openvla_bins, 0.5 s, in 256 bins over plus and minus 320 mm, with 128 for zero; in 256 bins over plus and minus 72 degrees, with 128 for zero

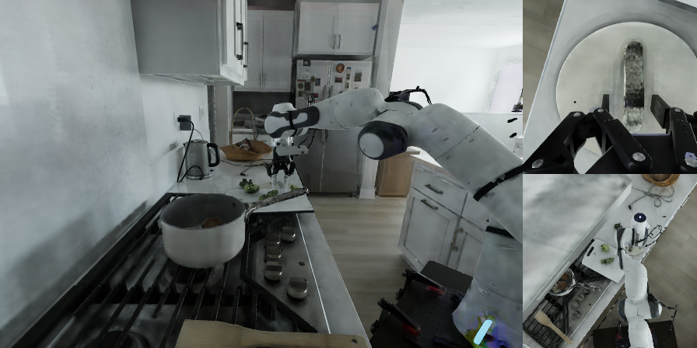R 86 39 1146, 0 96 28, -92 11 -37, 50. Camera 421, 2 -95 -30

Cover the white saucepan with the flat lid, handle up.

128 128 128 128 128 128 30
